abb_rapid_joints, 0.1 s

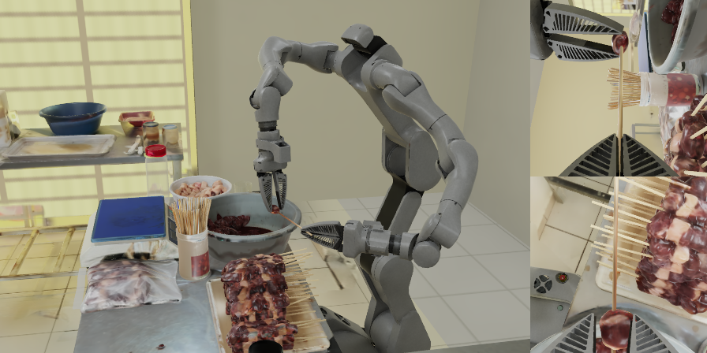R joints 54 16 -107 -66 67 -58 43, 412 231 235, -3 18 -98, 99 16 0, 31. L joints 82 50 -27 -67 90 -65 63, 384 404 225, 77 -64 -1, -1 1 -100, 2. Camera 968 1692 905, -32 -88 -34, -94 34 0
T_ROB_R: MoveAbsJ [53.5,15.5,-106.9,-66.1,67.3,-58.3,43.0], vmax, fine, tool0;
T_ROB_R: g_MoveTo 30.9;
T_ROB_L: MoveAbsJ [82.0,49.6,-27.5,-67.1,89.9,-65.2,63.4], vmax, fine, tool0;
T_ROB_L: g_MoveTo 2.3;

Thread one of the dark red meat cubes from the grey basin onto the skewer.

T_ROB_R: MoveAbsJ [53.6,15.7,-106.8,-65.6,67.3,-58.4,43.3], vmax, fine, tool0;
T_ROB_R: g_MoveTo 29.4;
T_ROB_L: g_MoveTo 0.0;
